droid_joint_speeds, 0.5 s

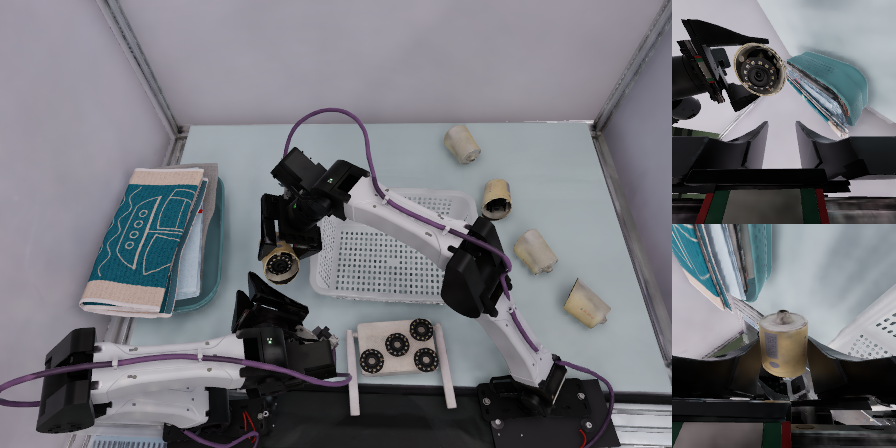R joints 51 130 127 -56 -19 51, 270 165 171, 7 60 -80, 13 -80 -58, 63. L joints -82 65 42 -68 -68 38, 183 206 206, 92 15 -36, -38 58 -72, 45. Camera -171 24 959, 54 3 -84, -5 -100 -6

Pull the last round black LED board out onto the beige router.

[0.04, 0.11, 0.16, -0.02, 0.05, 0.16, 0.75, 0.05, 0.01, 0.00, 0.19, 0.00, 0.21, 0.49]
